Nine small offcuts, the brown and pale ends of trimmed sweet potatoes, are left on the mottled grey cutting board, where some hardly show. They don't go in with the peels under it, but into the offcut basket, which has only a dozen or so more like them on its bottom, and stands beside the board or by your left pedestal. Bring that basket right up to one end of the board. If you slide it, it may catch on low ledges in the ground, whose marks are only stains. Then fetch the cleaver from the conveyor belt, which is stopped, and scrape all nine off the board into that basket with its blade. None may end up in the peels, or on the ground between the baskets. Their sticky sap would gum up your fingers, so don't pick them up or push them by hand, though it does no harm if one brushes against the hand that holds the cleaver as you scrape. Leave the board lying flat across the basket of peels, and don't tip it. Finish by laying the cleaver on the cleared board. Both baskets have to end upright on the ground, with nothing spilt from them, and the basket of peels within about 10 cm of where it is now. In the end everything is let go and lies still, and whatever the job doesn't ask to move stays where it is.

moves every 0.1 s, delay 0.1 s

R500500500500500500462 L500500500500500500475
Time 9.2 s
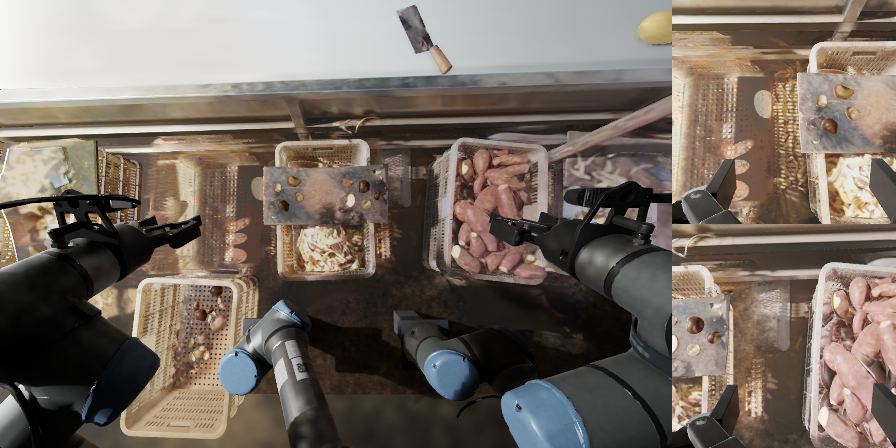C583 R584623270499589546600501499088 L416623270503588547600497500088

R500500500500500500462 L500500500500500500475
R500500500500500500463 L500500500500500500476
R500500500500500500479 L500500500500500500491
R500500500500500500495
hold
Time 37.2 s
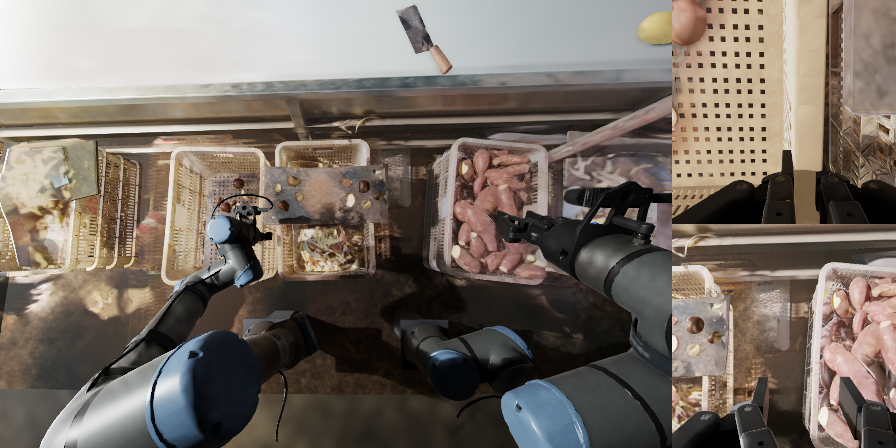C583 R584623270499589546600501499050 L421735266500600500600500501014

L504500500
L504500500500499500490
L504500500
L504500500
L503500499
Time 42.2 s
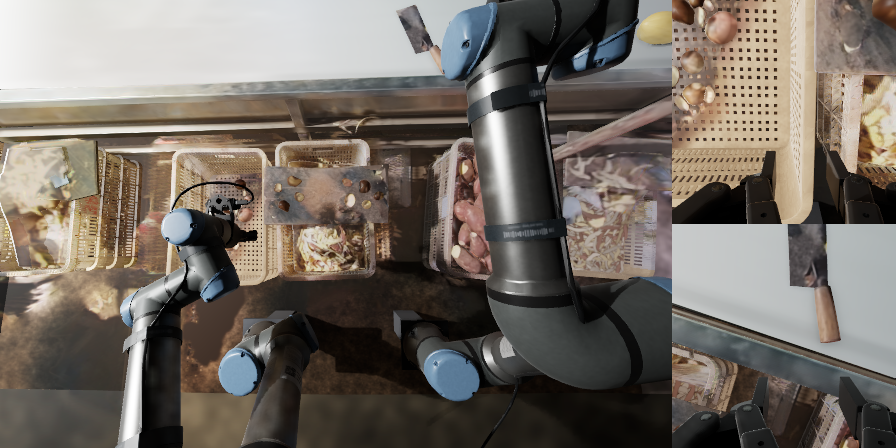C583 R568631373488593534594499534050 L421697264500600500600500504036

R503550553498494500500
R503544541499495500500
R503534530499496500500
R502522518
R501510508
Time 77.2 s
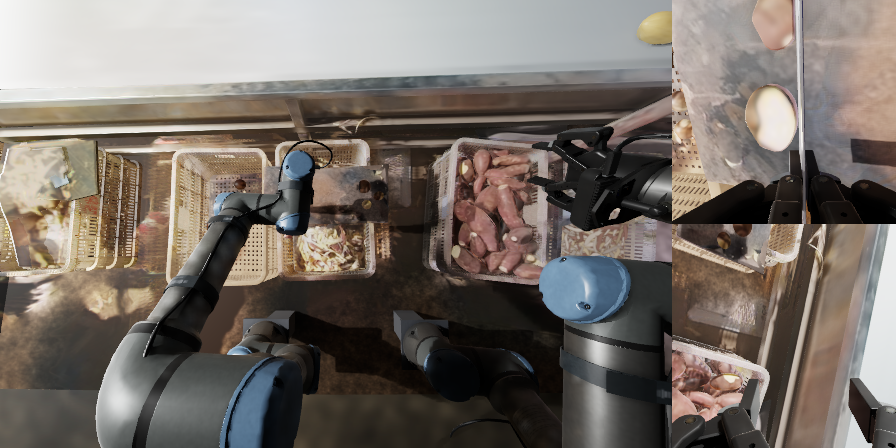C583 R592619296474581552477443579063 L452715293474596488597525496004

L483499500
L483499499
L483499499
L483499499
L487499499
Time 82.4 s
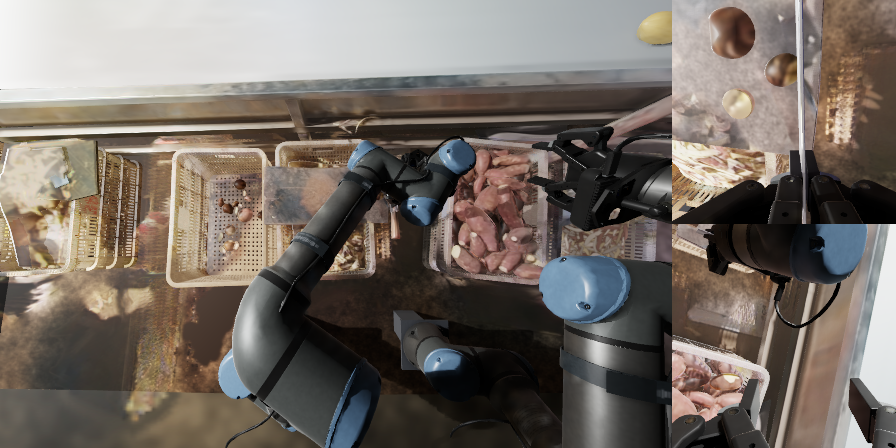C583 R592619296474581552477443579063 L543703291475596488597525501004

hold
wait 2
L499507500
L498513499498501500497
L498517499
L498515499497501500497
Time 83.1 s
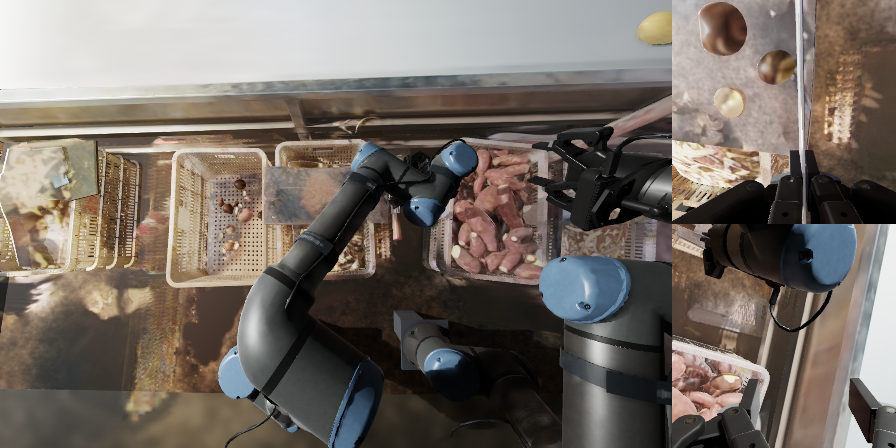C583 R592619296474581552477443579063 L542706290475596487597525500004

L498515499
L498516499497501500497
L498517499
L498515499498501499497
L499511500
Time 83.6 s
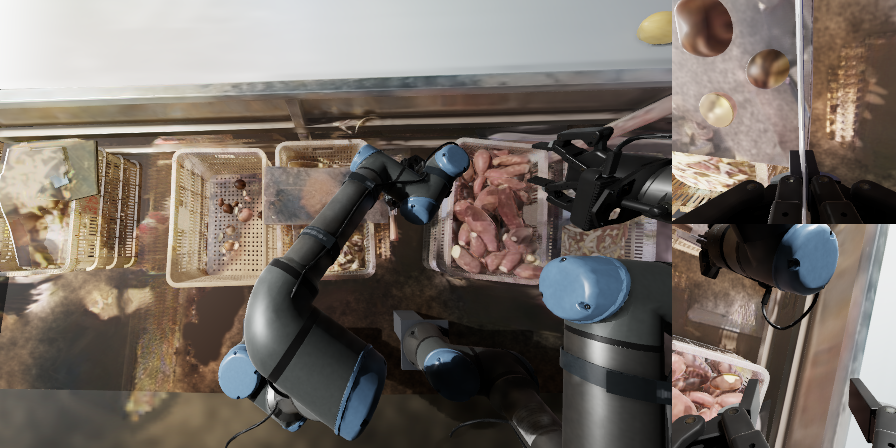C583 R592619296474581552477443579063 L541712290475595484597525498004

L499510499
L500508499
L500508499
L500504500499500500497
L500501500
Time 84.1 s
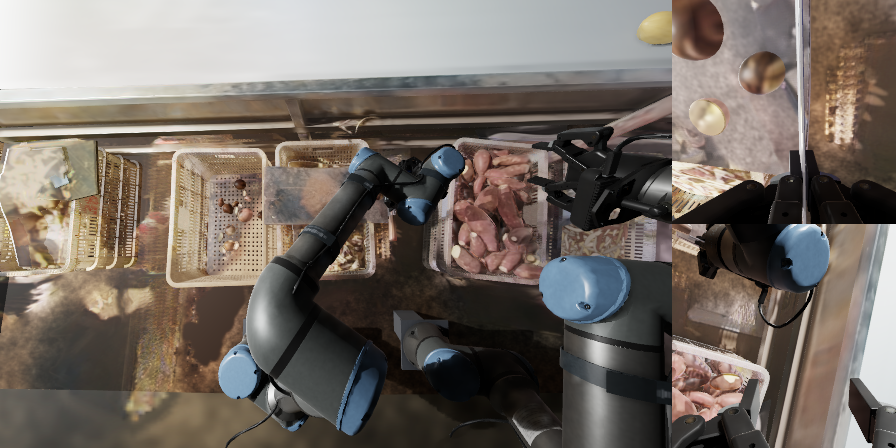C583 R592619296474581552477443579063 L541715290475596484597525498004

L498499499
L498499500
L492500500
L487499500
L483499500
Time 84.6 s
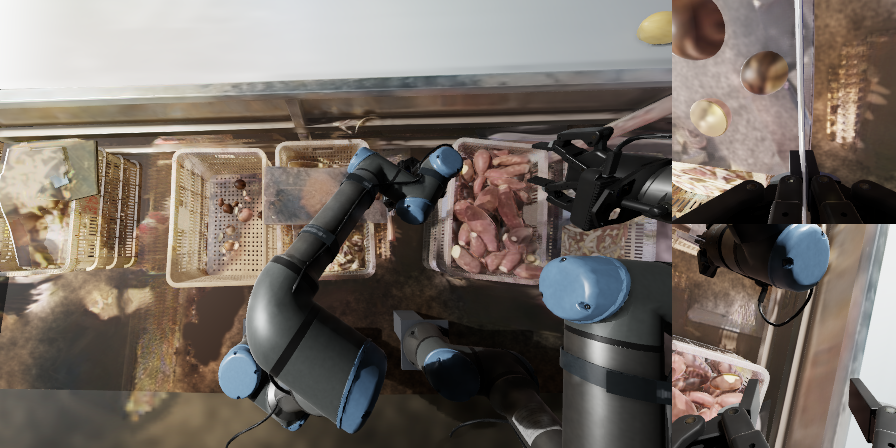C583 R592619296474581552477443579063 L540716290475595483597525498004

L483498500
L487498500
L486499500
L486499500
L483499500
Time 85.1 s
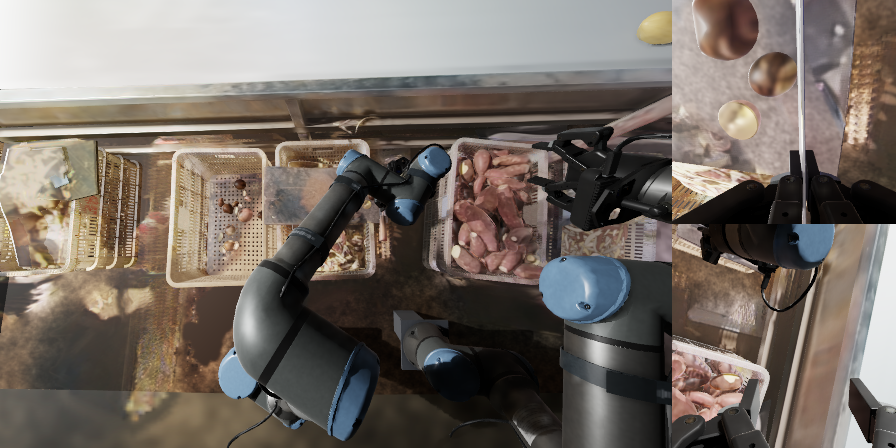C583 R592619296474581552477443579063 L533716290475595483597525498004

L484498500
L483499500
L483499500
L483499500
L487498500
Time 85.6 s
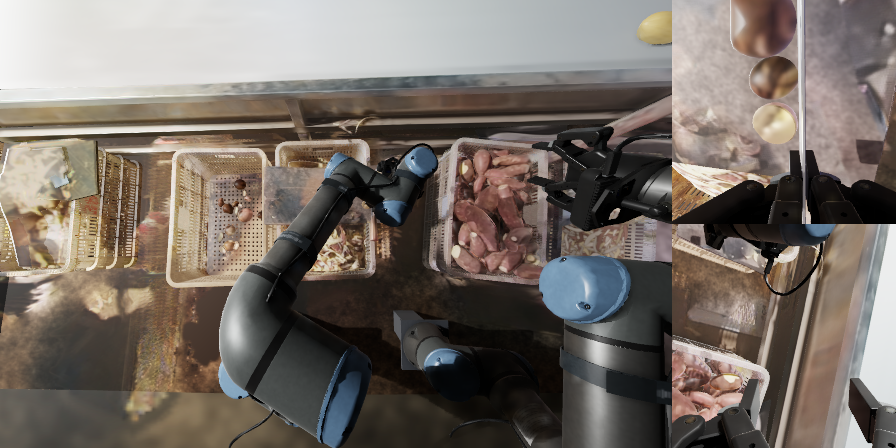C583 R592619296474581552477443579063 L525716290475595483597525498004

L487498500
L486499500
L482499500
L483499500
L483499500499500500497
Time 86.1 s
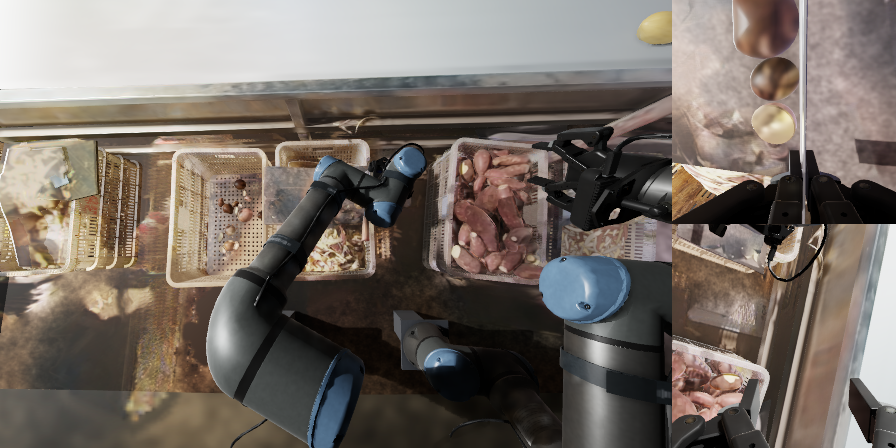C583 R592619296474581552477443579063 L519716290475595483597525498004

L483499500
L482499500
L486499500
L486499500
L485499500
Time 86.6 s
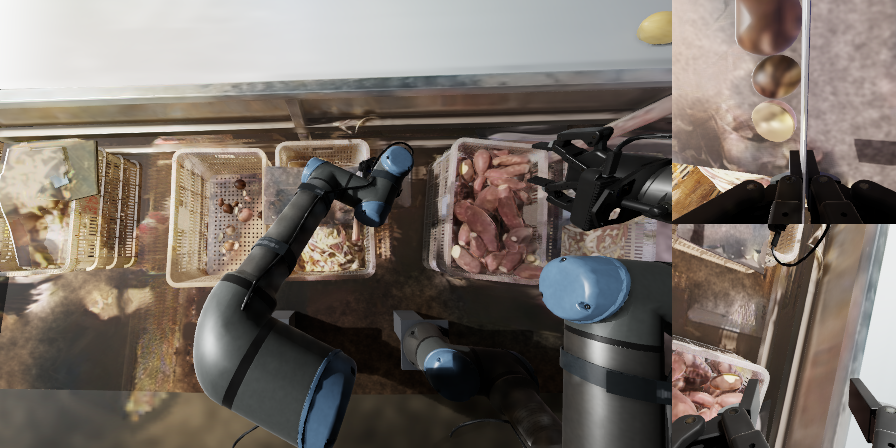C583 R592619296474581552477443579063 L512716290475595482597525497004

L482499500
L483499500
L483499500
L483499500
L483499500
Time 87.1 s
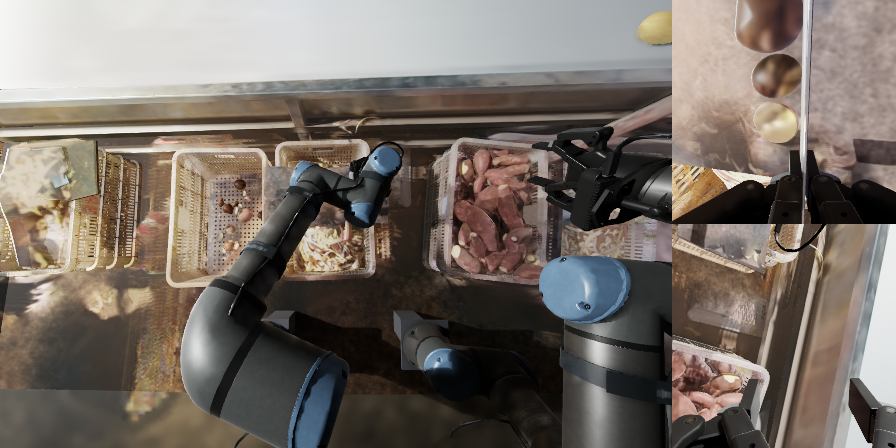C583 R592619296474581552477443579063 L504716290475595482597525497004

L486498500
L486498500
L485499500
L483500500
L483499500
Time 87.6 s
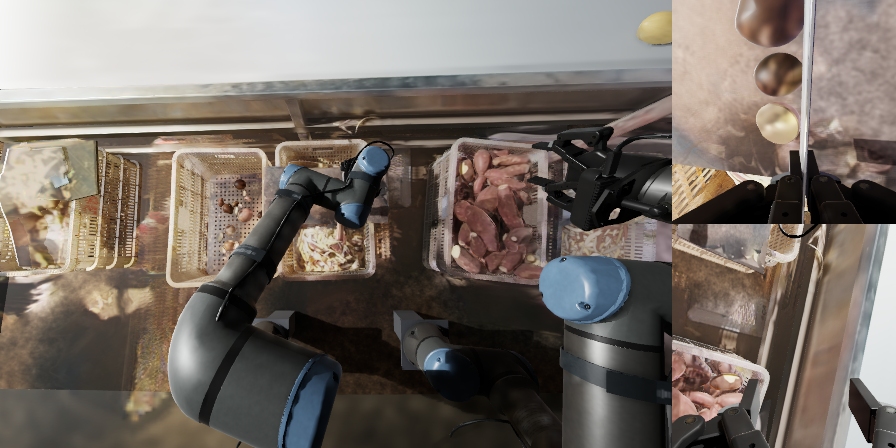C583 R592619296474581552477443579063 L498716290475595482597525497004

L483499500501501500497
L483499499
L483499499
L486499500
L485499500
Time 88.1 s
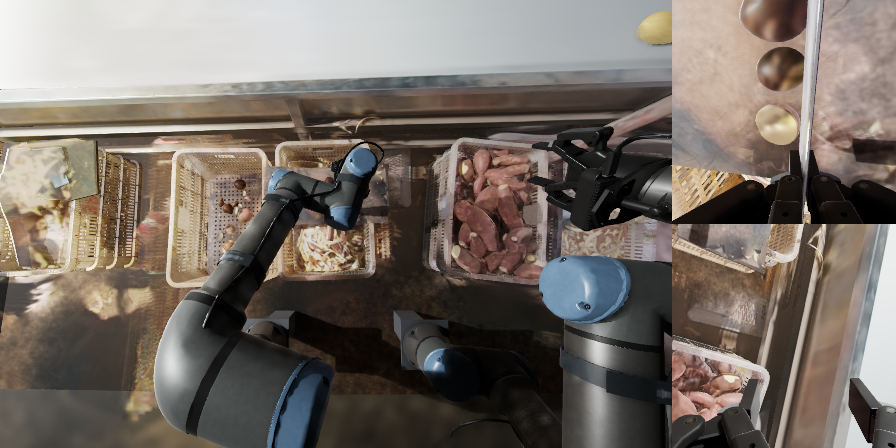C583 R592619296474581552477443579063 L491715290475595483597525497004

L485499500
L482499499
L483499500
L483499499
L483499500
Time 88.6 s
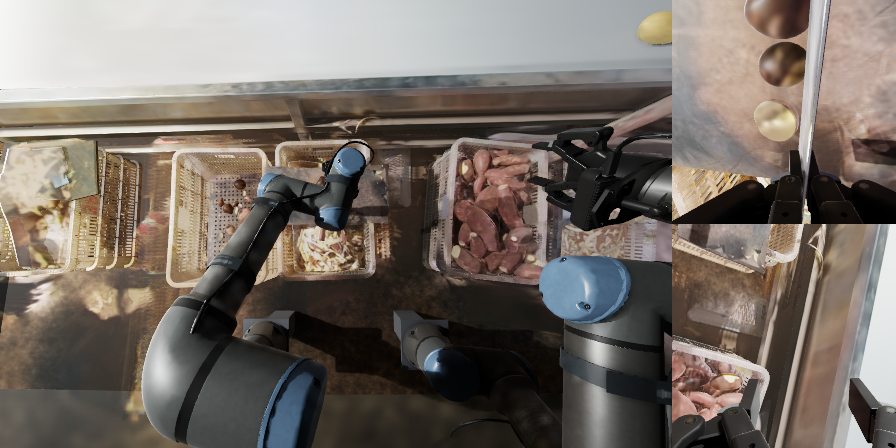C583 R592619296474581552477443579063 L483715290475595483597525497004

L483499499
L485500500
L486499499
L485500500
L483499500
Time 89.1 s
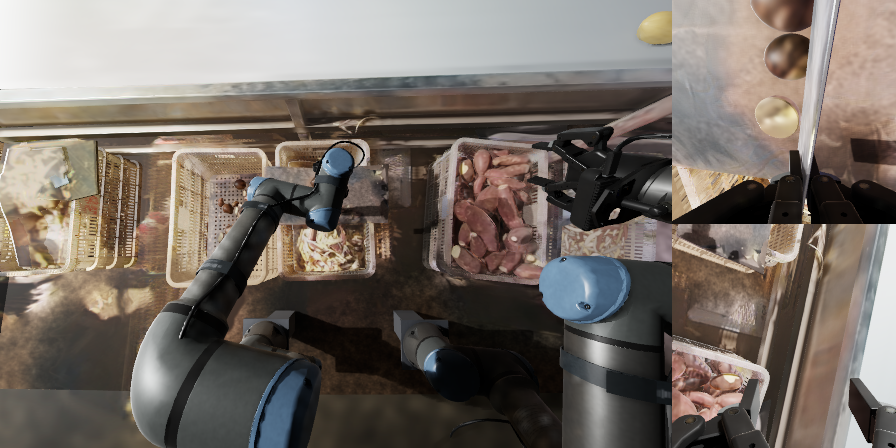C583 R592619296474581552477443579063 L477715290475595483597525497004

L483500500
L483499499
L483499499
L500500500
L500500500
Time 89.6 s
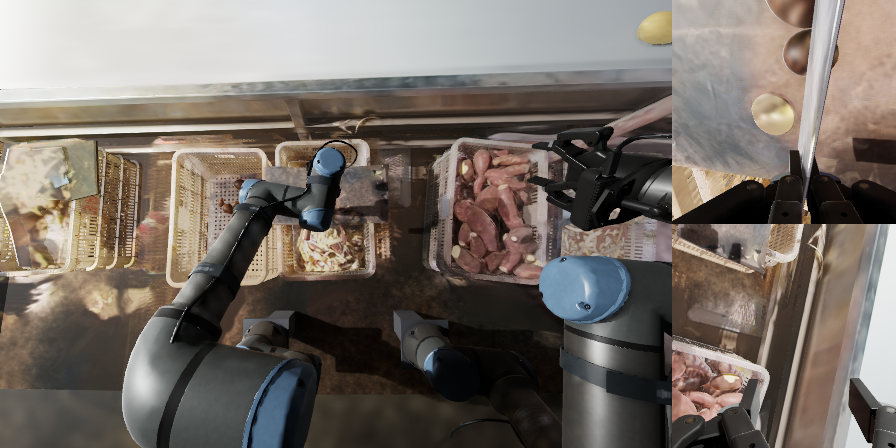C583 R592619296474581552477443579063 L471715290475595483597525497004

L516499501
L510501501
L505500500
hold
hold
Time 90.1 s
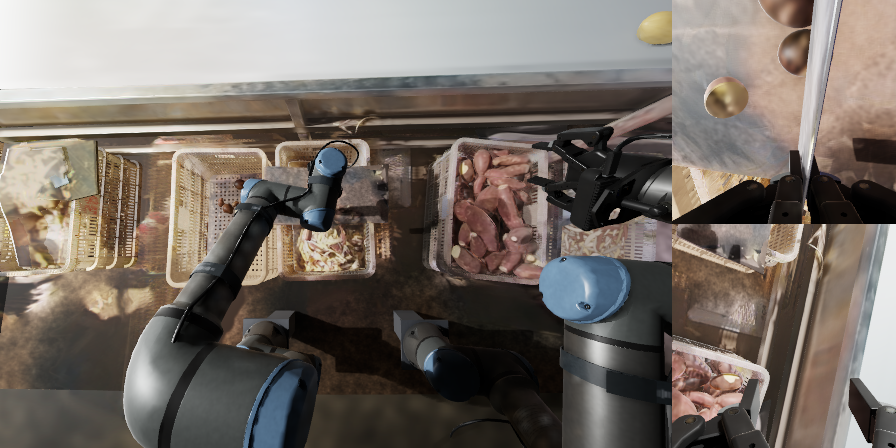C583 R592619296474581552477443579063 L473715291475595483597525497004

hold
hold
hold
hold
hold
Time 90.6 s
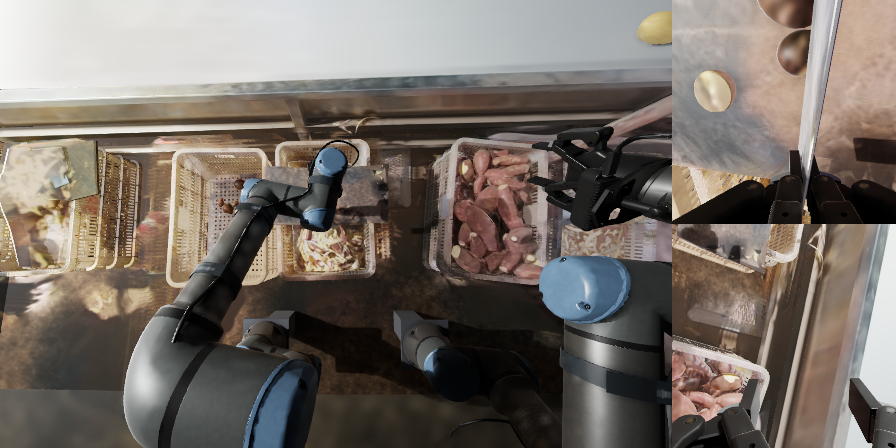C583 R592619296474581552477443579063 L474715291475595483597525497004

hold
L501487500
L502473500
L503459501
L503457501
L502471501
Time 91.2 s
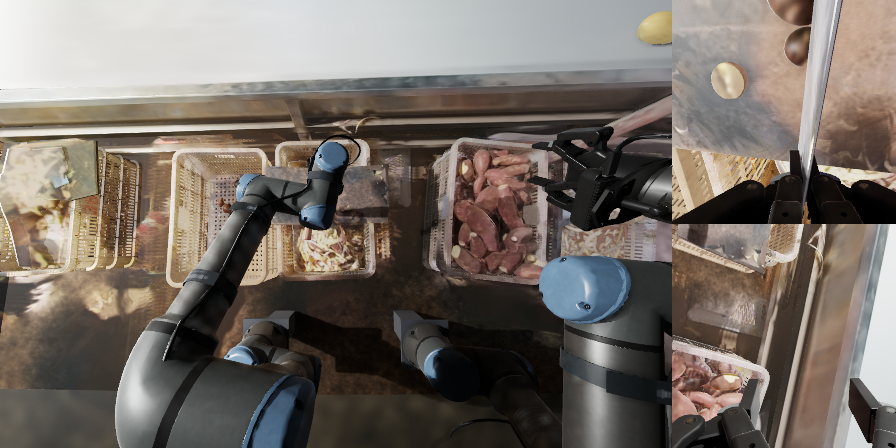C583 R592619296474581552477443579063 L474704291475595483597525497004

L501487500
hold
hold
L508500512
L527504538
L546510560501501500497
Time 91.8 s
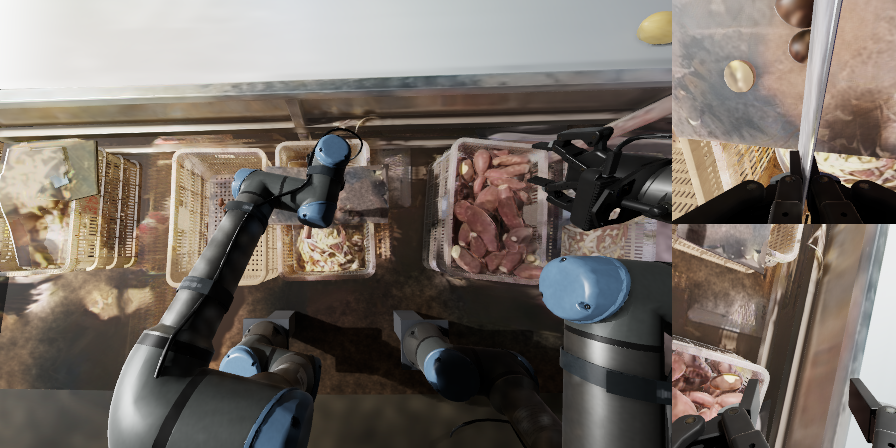C583 R592619296474581552477443579063 L476701293475595483597525497004

L545513555
L525509528
L507504508
hold
hold
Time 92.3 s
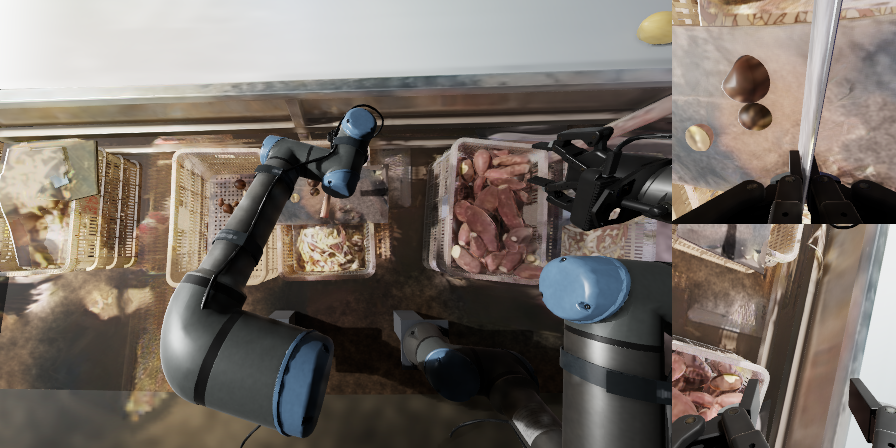C583 R592619296474581552477443579063 L489704309475596484597525496004

hold
L500507501503501501497
L500513501506502501497
L500517501508502501497
L499510505513503500497
L499506508517505501497
L498503510521506501497
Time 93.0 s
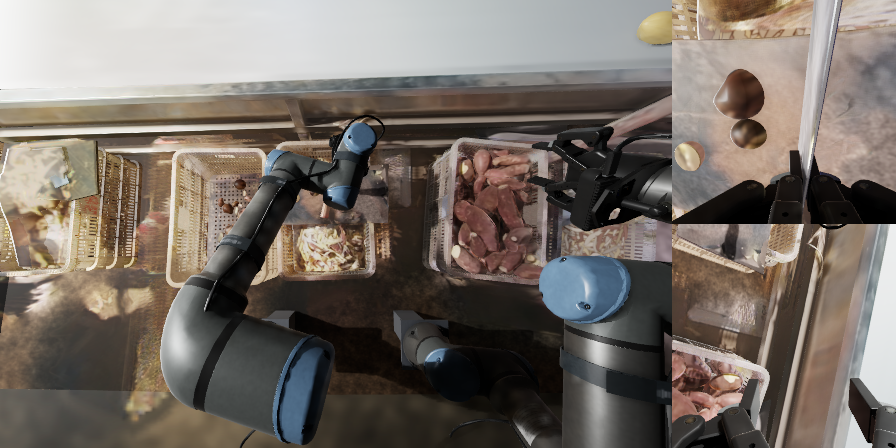C583 R592619296474581552477443579063 L489709310474597497597526496004

L499503510520506501497
L498503510520506500497
L499502510520506501497
L499502509521506501497
L499502509521505501497
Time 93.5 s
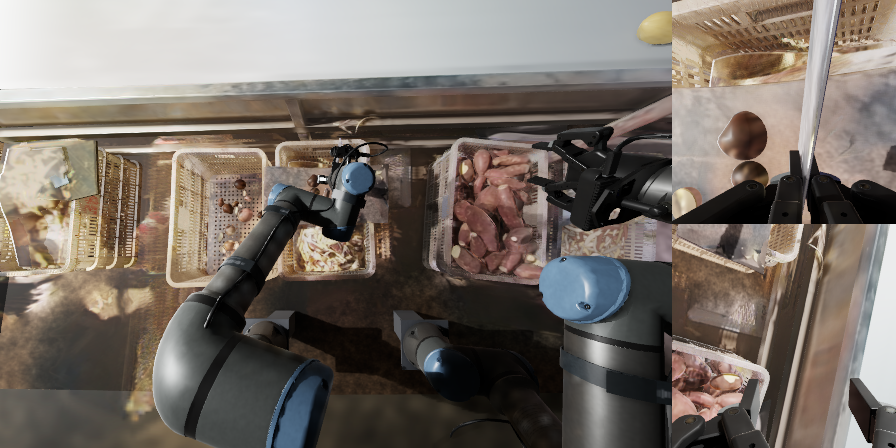C583 R592619296474581552477443579063 L489710315475591534596528496004

L498504508519505501497
L498505508517505501497
L499503505510503501497
L500502502504501500497
L500490497496499500497
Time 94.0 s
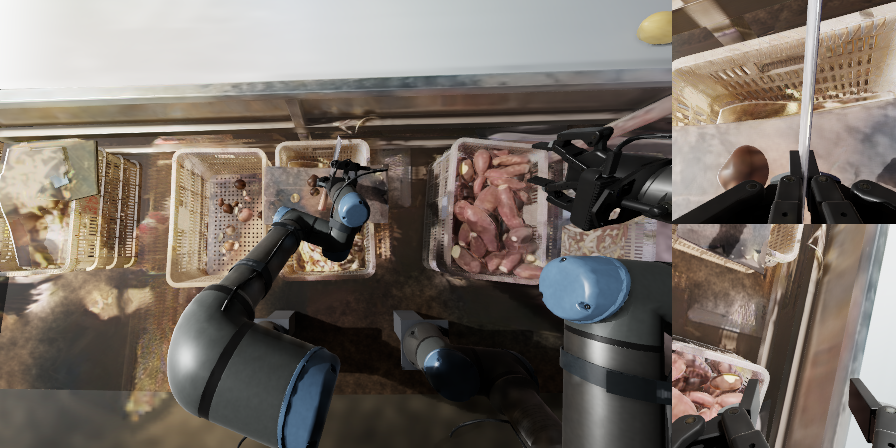C583 R592619296474581552477443579063 L488711319477581554596529497004

L500478495492498499497
L500467494489497499497
L500467495488496499497
L500479497493498500497
L499489499497499500497
